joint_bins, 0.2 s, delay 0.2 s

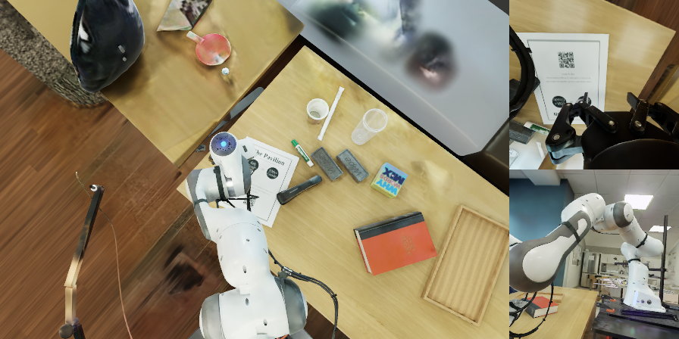R joints 55 61 1 -77 -2 138 33, 410 602 50, 0 1 -100, -38 92 1, 88. Camera 279 351 1341, 14 14 -98, 71 -71 0

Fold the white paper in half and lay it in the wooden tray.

128 128 128 128 128 128 128 254
